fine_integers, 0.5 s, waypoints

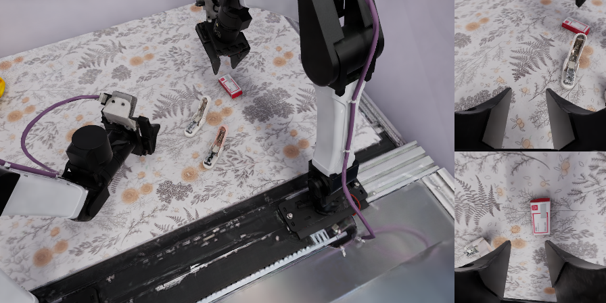R 402 -237 96, 32 9 -94, 7 -99 -8, 49. L 324 -2 80, 72 -67 -20, -68 -73 1, 49. Camera -124 -12 690, 43 -19 -88, -41 -91 0
40199,-23708,9647,-30109,-794,-5072,4909,32443,-241,7968,19852,-7737,16084,4922

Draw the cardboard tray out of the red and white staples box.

42265,-25381,6333,-30256,-2717,-6393,5006,32427,-244,7884,19860,-7778,16071,4996
